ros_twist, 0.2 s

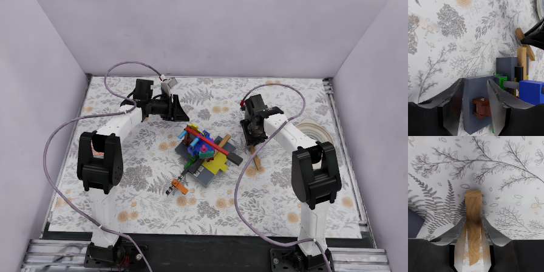R 421 -166 23, 25 7 -97, 26 -96 0, 18. L 499 104 88, 31 -80 -51, -47 -60 65, 32. Camera -5 10 909, 46 2 -89, 2 -100 0

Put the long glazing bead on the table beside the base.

right_twist: {linear: {x: -0.002, y: -0.001, z: 0.002}, angular: {x: 0.00, y: 0.00, z: 0.00}}
right_gripper: {position: 0.000}
left_twist: {linear: {x: 0.000, y: 0.000, z: 0.000}, angular: {x: 0.00, y: 0.00, z: 0.00}}
left_gripper: {position: 0.033}
